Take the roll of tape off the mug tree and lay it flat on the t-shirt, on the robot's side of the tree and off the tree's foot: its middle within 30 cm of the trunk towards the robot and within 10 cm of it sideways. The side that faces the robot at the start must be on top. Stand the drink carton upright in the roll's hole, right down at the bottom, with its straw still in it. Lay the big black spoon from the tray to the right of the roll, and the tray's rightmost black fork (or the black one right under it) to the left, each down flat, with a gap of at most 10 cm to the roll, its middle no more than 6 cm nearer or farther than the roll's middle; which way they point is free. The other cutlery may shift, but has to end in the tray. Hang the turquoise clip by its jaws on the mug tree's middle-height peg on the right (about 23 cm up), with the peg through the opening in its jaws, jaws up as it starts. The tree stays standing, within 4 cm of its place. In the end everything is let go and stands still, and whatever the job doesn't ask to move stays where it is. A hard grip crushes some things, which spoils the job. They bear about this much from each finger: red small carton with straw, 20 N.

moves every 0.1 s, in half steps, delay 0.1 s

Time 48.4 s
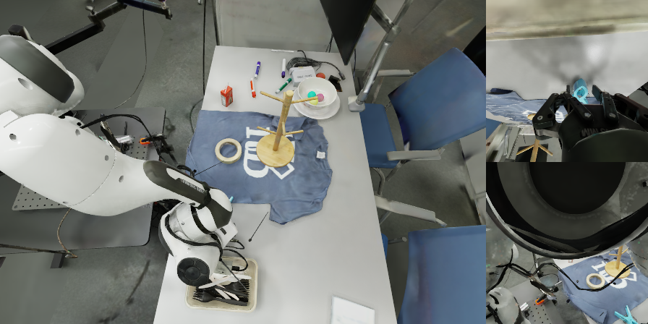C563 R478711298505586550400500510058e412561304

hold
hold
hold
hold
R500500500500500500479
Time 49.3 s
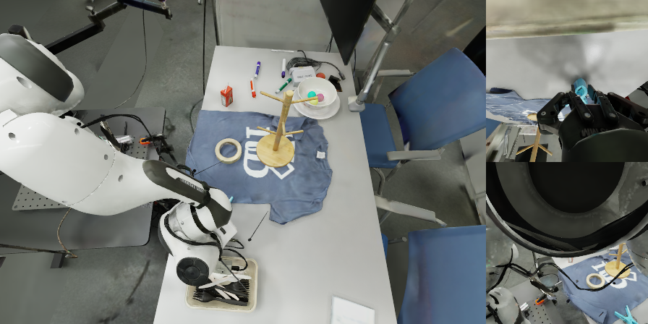C563 R478711298505586550400500510037e412561304

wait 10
R500502500500500500494
R500502500500500500494
R500502500500500500495
hold
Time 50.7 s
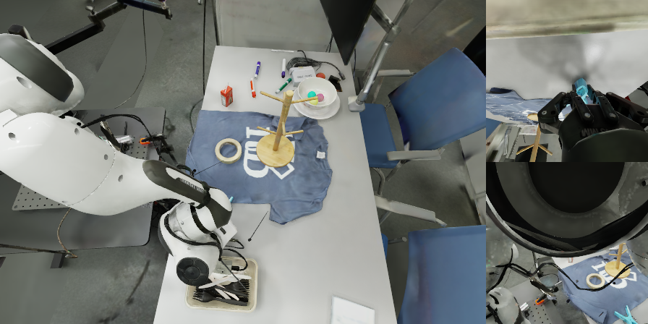C563 R478711298505586550400500510033e411561304

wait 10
R500476500
R502450500
R509418509
R514388519
R521364532
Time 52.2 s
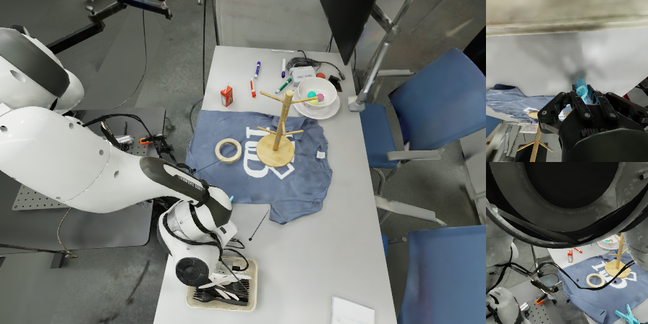C563 R479706298505586550400501509033e410558306

R525350544
R518386538
R507430529
R496470517
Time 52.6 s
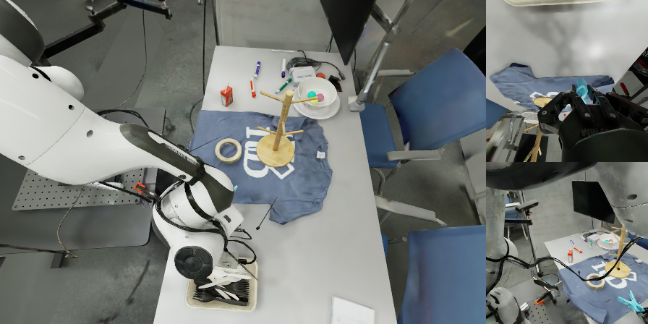C563 R483688302505587550400502508033e405550313

R493494509503504506500
R494502505505504506500
R500500502502504504500
hold
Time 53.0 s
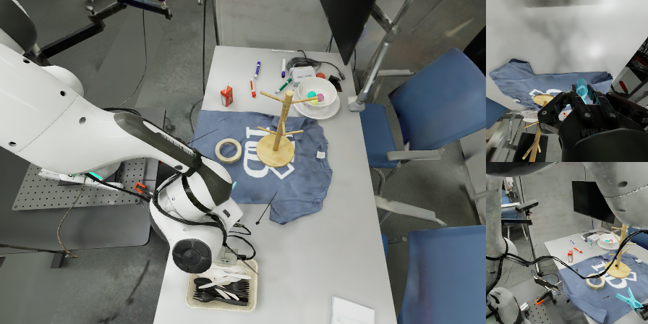C563 R482686303505587549400501508033e404547315

R504498498
R504498500
R504498500
R506498499
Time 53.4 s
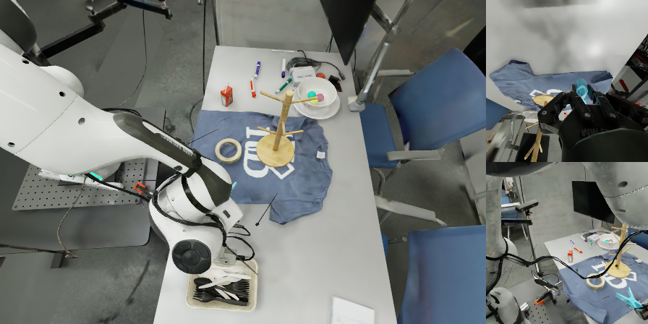C563 R482686304505586550400500510033e403547315

R506500497
R504500498
R502502498
R500502498
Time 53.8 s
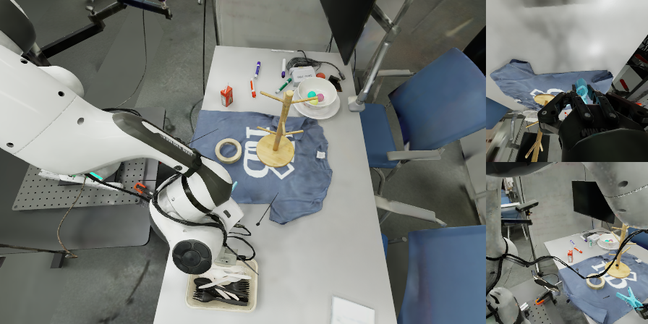C563 R482685304505586550400500510033e403547315

R500504498
R500504498
hold
hold
hold
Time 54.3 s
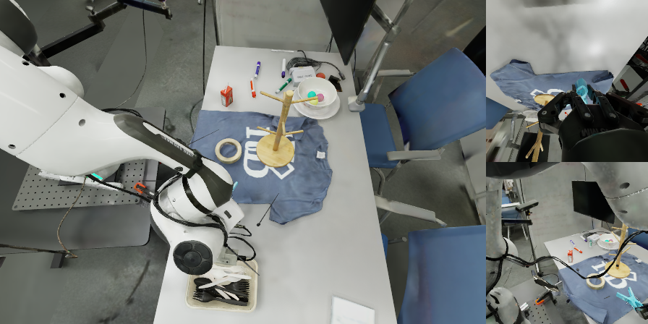C563 R483686304505586550400500510033e404548315

hold
hold
Re500500500
R500498500500502504500e500500500
R502496500503508506500e502502500
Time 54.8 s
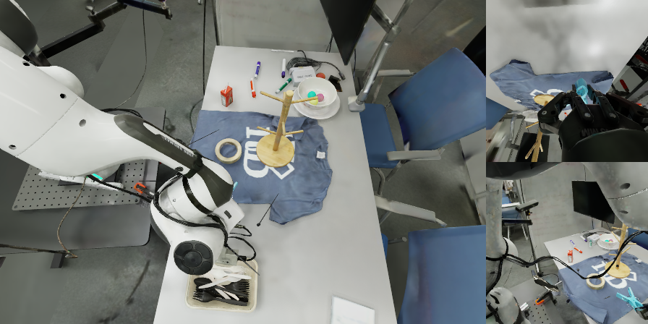C563 R482686303505586550400500510033e404548315

R506496501503512508500e504502500
R510496503505518510500e506502501
R513496505505522512500e508504501
R517494506507526513500e510506503
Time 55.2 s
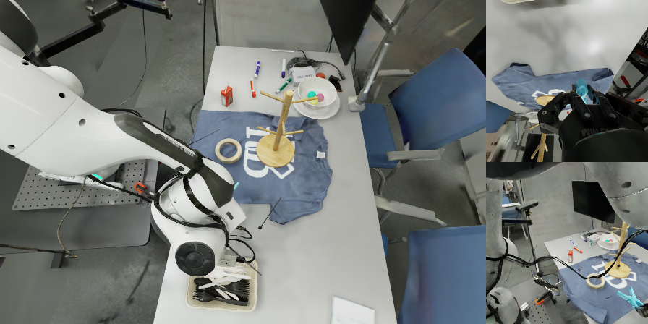C563 R483685304504586551402494517033e404548315

R521492508508532515500e512506503
R525492511510536519500e515506505
R530490513512540521500e517508506
R534488515512544523500e519508508
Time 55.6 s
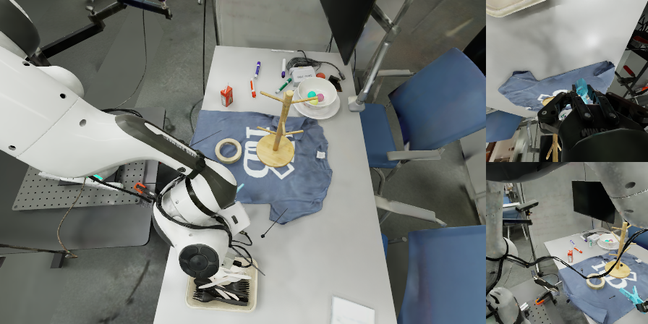C563 R484684304503585553406485530033e405549314

R538486516514548523500e521510510
R542484518515552525500e521510510
R542482520517554526500e521510512
R544480522517556528500e523510512
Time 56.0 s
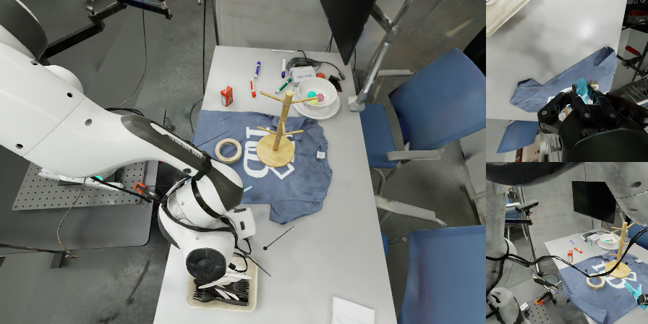C563 R488681306504582556418470549033e406550315

R546478521517556530500e523512512
R550478521518558534500e525512511
R553476523520558536500e525514511
R555474524520560536500e525514511
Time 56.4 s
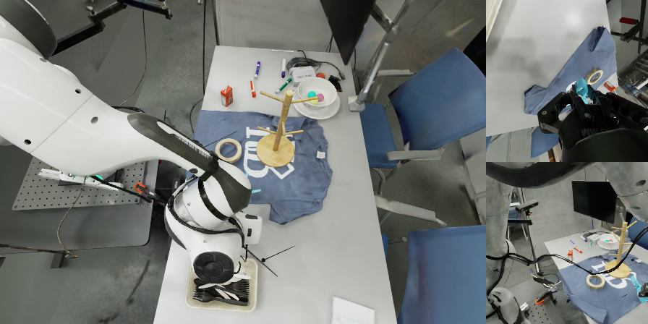C563 R493678309505579561441453566033e409551316

R555472524520560538500e526514513
R557472524520560538500e526514515
R557468526520560540500e526514515
R559468526520560542500e526514517
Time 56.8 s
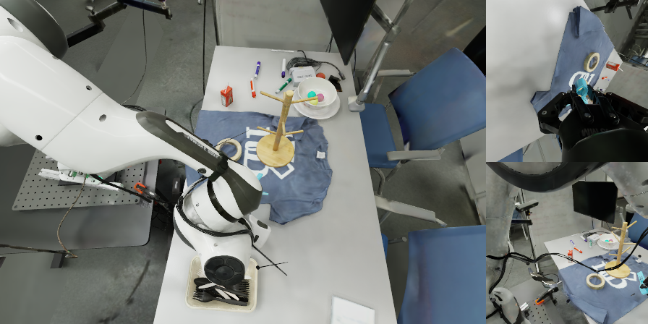C563 R499674312506575566475438574033e411552317

R559466528522560542500e526514517
R559464530522558542500e526514517
R559464530523556544500e526514517
R559462530521554544500e526516517
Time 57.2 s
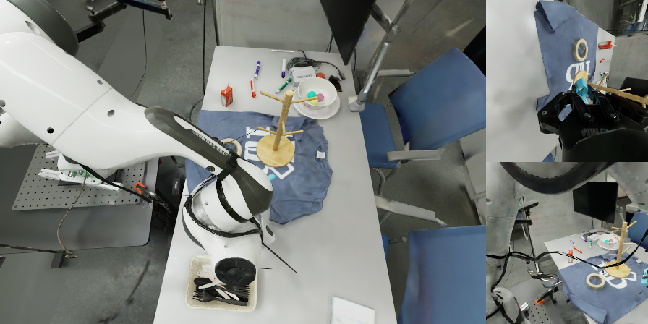C563 R505669316508571570513429570033e414554319

R559460530521554544500e526516519
R560460532521552544500e526516519
R560458532521550544500e526516519
R558458534521548544500e526516519
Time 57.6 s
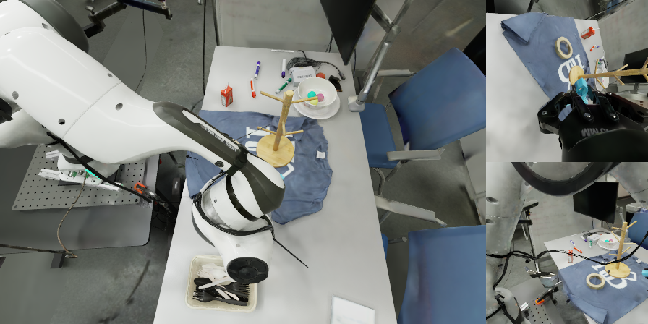C563 R511663320509567574548432555033e417555320

R558458534521546544500e526516519
R556458534521544544500e526516519
R556458534520542542500e524516520
R554458533520540540500e524516520
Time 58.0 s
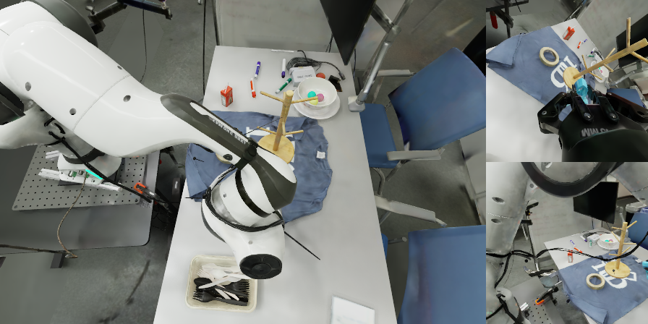C563 R517658325509562578575444536033e419557322

R552460533518538540500e522516520
R550460533518534538500e522514520
R548460533516532537500e520514520
R548460533516530535500e520514520
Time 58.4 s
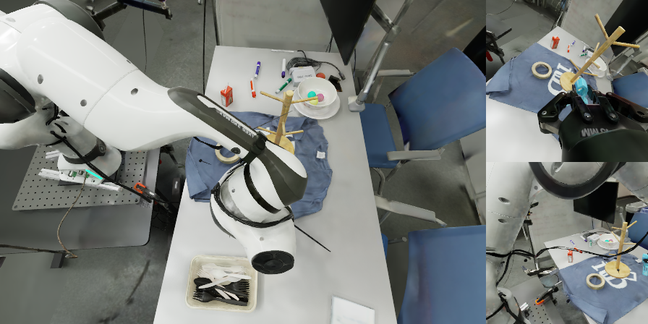C563 R521652329508558581591462518033e421558324

R545462531515528533500e518512520
R543462530513526531500e518512520
R541464528513524527500e516512520
R539466528513522525500e516510518
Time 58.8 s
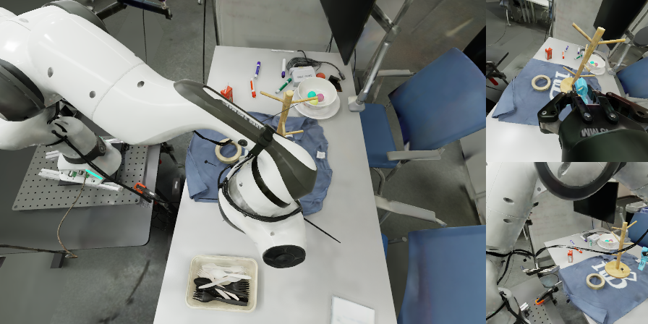C563 R525648334507555583598481504033e423559326

R537468526510520521500e514510519
R535472525510518517500e514510517
R532474521509516513500e512508515
R530476519507512511500e511508513
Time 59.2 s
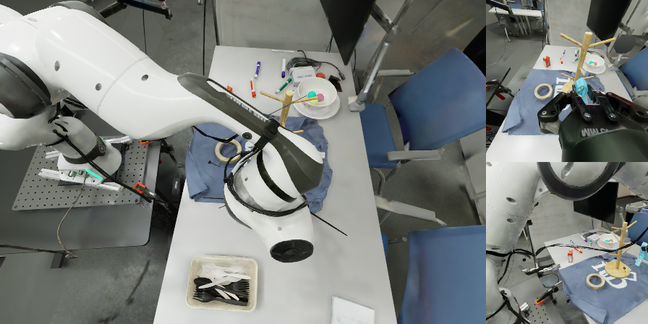C563 R527645337506553585600495496033e424560327

R528480515507510507500e511508511
R527482511506508503500e509508511
R527486507506508499500e509506509
R525488507504506496500
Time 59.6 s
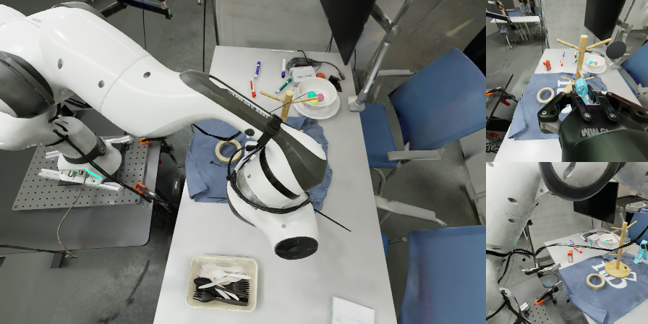C563 R528643338505552585600501493033e425561328

R525488507503506494500
R523488508503506494500
R519490506504504496500
R513496505
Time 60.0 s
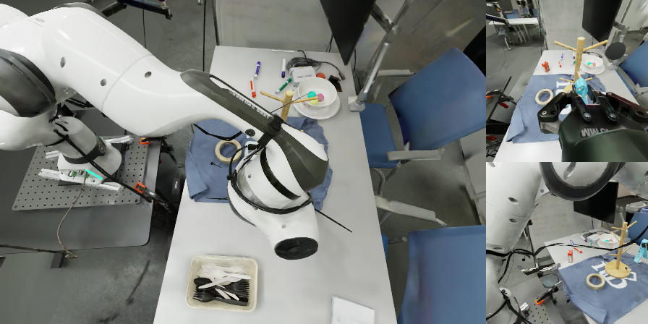C563 R530642339508551586600501491033e425561329

R508498501
hold
hold
hold
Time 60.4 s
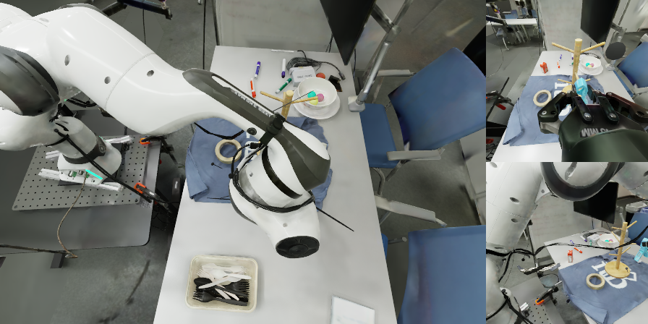C563 R531642339509550586600500490033e426561329

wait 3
R501506512
R504510522
R505514530
R505514528
R505516528
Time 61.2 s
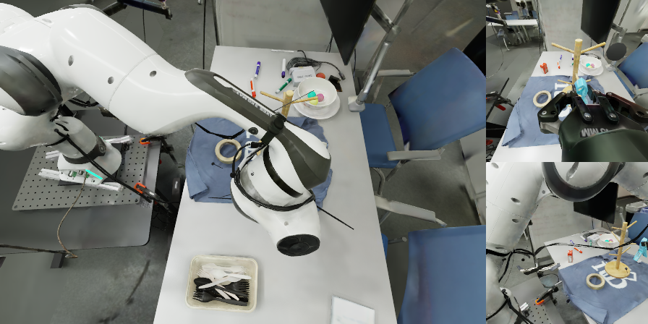C563 R531642341508550586600500491033e426562330

R506514523
R506514521
R506514523
R506514523
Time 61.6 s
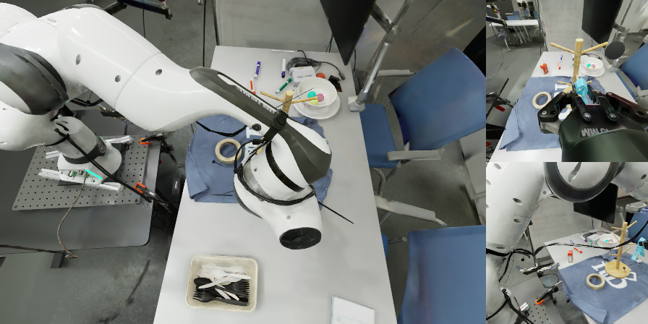C563 R532644344507550587600501492033e427562331

R506516523
R504514520
R501510514
R499508510
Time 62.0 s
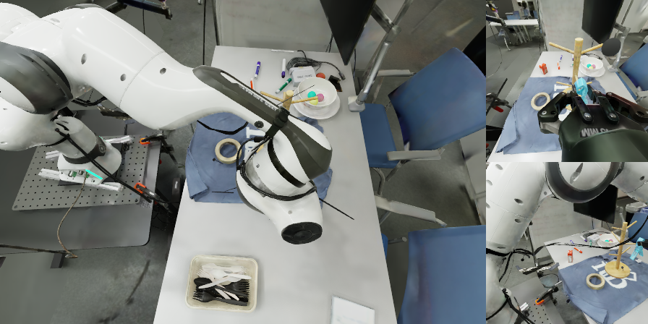C563 R533645346507550586600501492033e428563331

R499506508
R499506506
R499506506
R497504508
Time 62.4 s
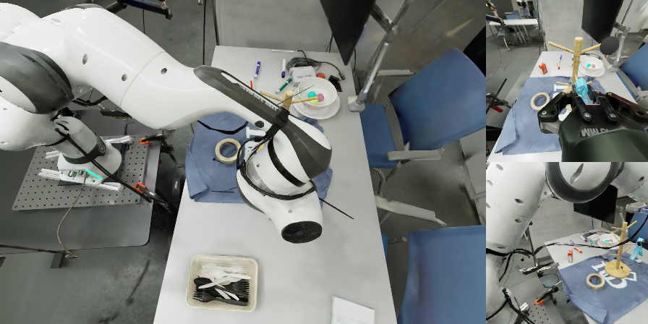C563 R533646346507550586600500491033e428563332

R497500506
R494494505
R496490500
R496490498
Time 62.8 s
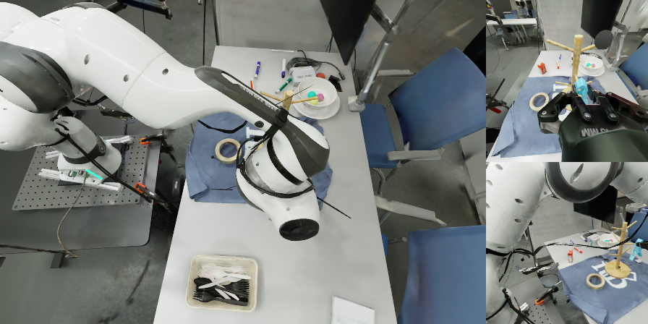C563 R533647347508550586600500491033e428562332

R498494498
hold
hold
R500504498
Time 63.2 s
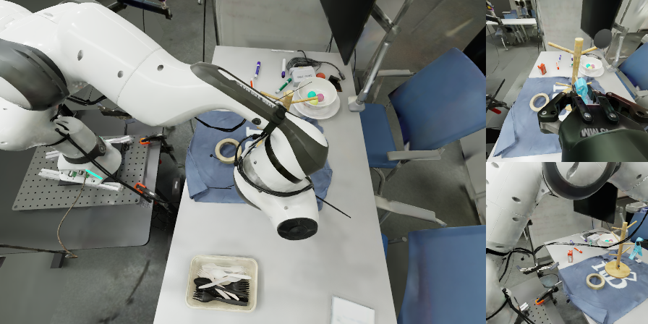C563 R532645347509550586600500490033e427561332

R500504498
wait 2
R502506504
R503508512
R504512518
R504514522
R505516526
R507516527
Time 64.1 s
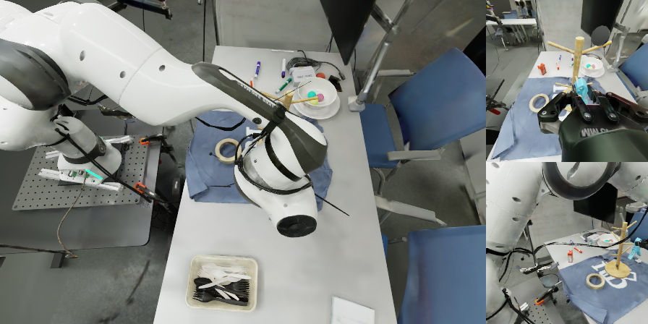C563 R532646349509550586600500490033e427561332

R507518533
R510520535
R507516527
R507516525
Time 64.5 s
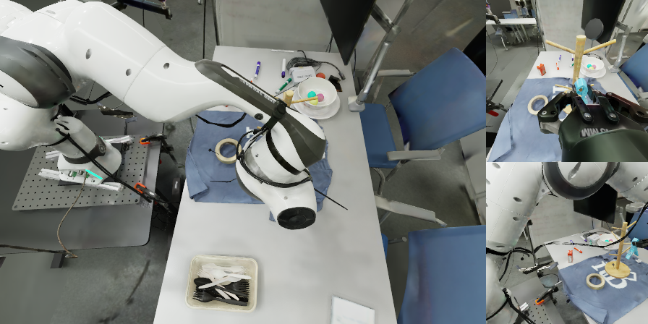C563 R533648353508550586600500490033e427561334

R508514523
R508514521
R508512519
R506516517
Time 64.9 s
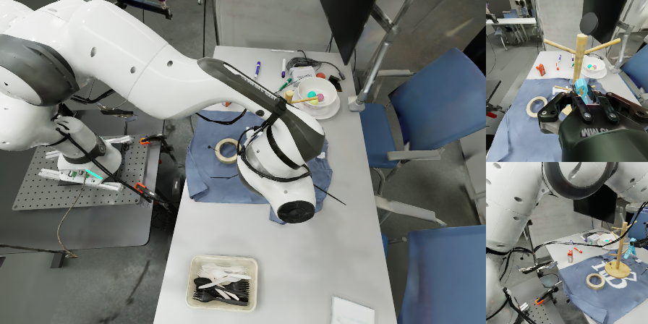C563 R533650356508550586600500490033e427561335

R506518516
R504520516
R503518514
R505514510
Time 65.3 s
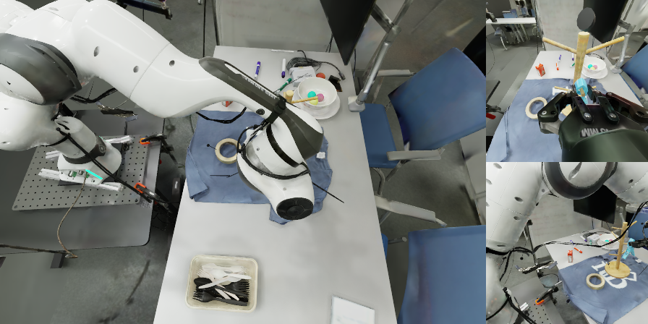C563 R533651358508550586600500490033e427561336

R507510507
R509508505
R509508505
R509508505
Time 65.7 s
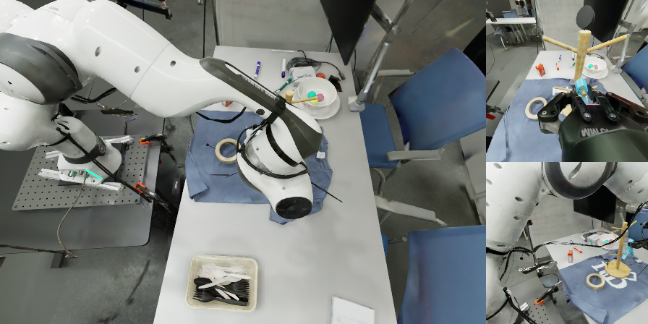C563 R533652358508550586600500490033e427561336

R506508503
R506506501
R504502500
R504500498
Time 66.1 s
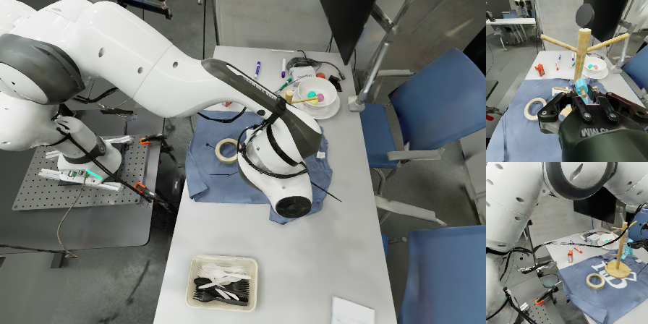C563 R533653359509550586600500490033e428562336

R504498496
R504498496
R504498496
R502500498
hold
